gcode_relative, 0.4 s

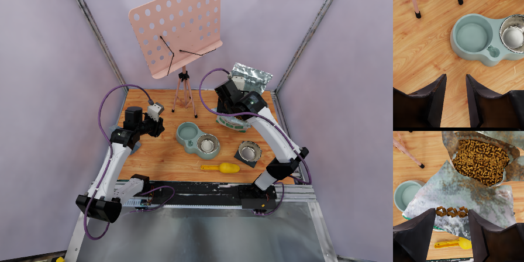R 309 -118 339, 76 -4 -64, -9 -100 -4, 48. L 264 208 239, 68 -46 -58, -57 -82 -1, 30. Camera -177 9 941, 51 2 -86, 2 -100 -1

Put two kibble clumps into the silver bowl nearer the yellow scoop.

T1 G91 G1 X-33.8 Y25.2 Z3.1 A-0.4 B-4.0 C2.2 S43.5
T2 G91 G1 X0.0 Y0.0 Z0.0 A0.0 B0.0 C0.0 S30.5
